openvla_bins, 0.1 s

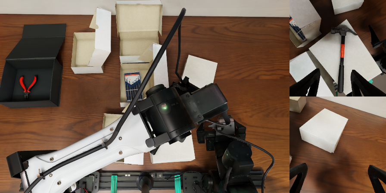R 253 89 670, 8 -67 74, 96 -14 -22, 90. L 68 58 529, 13 10 99, 83 54 -16, 44. Camera 790, 3 -33 -94

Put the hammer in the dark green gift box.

128 128 128 128 128 128 255 129 128 131 128 128 128 124
